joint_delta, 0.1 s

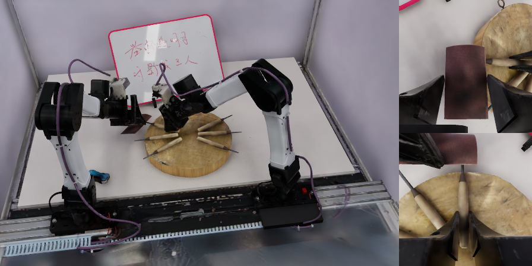R joints 43 106 61 5 -11 -10, 323 34 63, 41 64 -64, 84 -54 0, 15. L joints -12 93 44 8 28 -5, 357 146 72, 55 -60 -58, -47 -79 39, 66. Camera -739 62 1041, 72 -10 -69, -13 -99 0

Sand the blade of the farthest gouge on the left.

R500513492465500501485 L494511500481505500480
